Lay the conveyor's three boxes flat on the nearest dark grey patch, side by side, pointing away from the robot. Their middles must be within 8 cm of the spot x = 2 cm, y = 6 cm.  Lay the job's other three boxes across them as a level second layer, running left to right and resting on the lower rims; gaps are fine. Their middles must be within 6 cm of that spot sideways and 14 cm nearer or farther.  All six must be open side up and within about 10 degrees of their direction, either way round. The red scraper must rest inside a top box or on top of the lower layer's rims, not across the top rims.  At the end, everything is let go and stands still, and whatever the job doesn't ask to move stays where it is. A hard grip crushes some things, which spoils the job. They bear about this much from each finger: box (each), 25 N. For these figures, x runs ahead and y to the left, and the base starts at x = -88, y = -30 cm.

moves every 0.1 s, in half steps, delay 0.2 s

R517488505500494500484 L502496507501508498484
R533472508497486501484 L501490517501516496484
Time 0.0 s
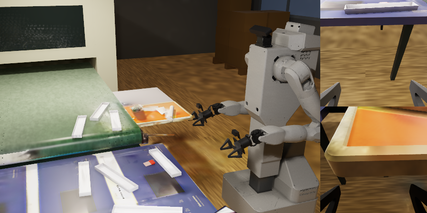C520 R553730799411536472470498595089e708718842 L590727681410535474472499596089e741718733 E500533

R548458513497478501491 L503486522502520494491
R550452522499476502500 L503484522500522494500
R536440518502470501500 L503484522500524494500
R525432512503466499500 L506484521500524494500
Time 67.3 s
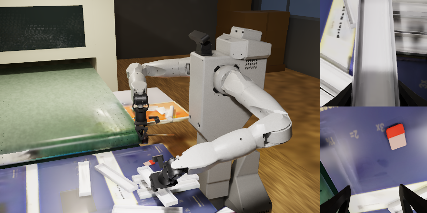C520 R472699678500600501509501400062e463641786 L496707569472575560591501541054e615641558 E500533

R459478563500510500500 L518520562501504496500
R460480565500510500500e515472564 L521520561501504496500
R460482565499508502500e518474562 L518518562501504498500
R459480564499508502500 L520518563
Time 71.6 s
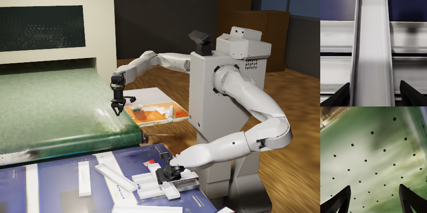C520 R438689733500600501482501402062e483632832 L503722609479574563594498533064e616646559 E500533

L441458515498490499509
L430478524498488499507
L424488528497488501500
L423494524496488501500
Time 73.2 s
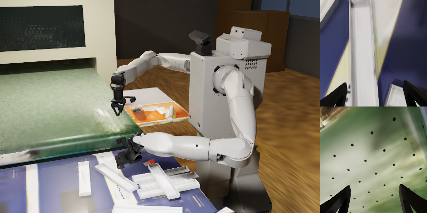C520 R438689733500600501482501402062e483632832 L451711621463581546578499563072e578674571 E500533

L460508508499492497500
L466500514
L477504507497496501500
L486512504e487494500
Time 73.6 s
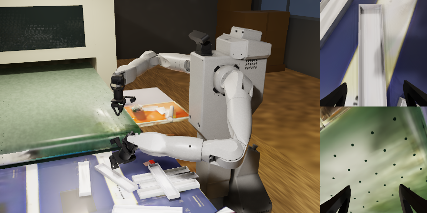C520 R438689733500600501482501402062e483632832 L445713623463581545576499565072e572676574 E500533

L489518501e490492499
L491512501
L489506496500498500500
L487506500
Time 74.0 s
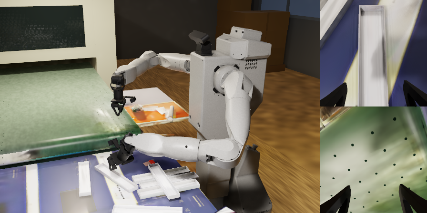C520 R438689733500600501482501402062e483632832 L443717624463582543575499566072e569676575 E500533

L491508503
L492504504
L496500501
hold
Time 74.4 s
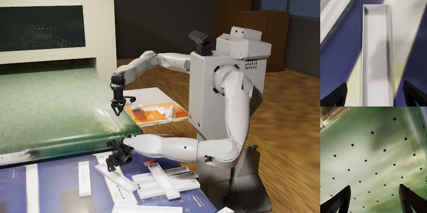C520 R438689733500600501482501402062e483632832 L442718624463582543574499567072e568677575 E500533

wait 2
L499514502
L503530503500498500500
L506546506
L508554507
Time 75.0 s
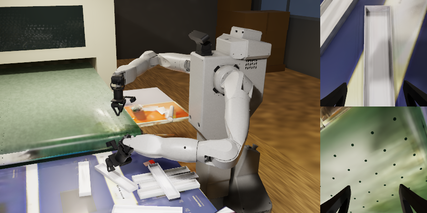C520 R438689733500600501482501402062e483632832 L440718624461582542574500567072e568677576 E500533

L507552504
L506544502
L504534501
L504530501
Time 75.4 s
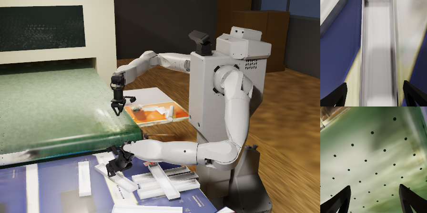C520 R438689733500600501482501402062e483632832 L441727624462582543574499567072e569680577 E500533

L503522503
L503518503e499494496
L504512501500500500479e499492496
L504504501501500498479
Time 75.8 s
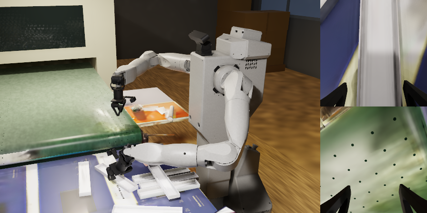C520 R438689733500600501482501402062e483632832 L441732625461582542574500568072e569681578 E500533

L500500500500500500500 B500500500
L500500500500500500509
L503502499500500500509
L503502499500500500507
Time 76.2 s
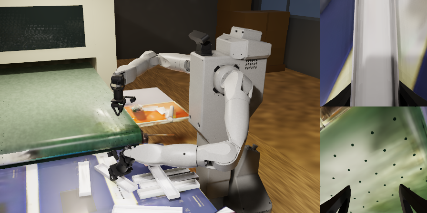C520 R438689733500600501482501402062e483632832 L442733625462582542574500567056e569681578 E500533

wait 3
L500496500
L500496500501500496500
L500496500501500496489
L500498500501500498489
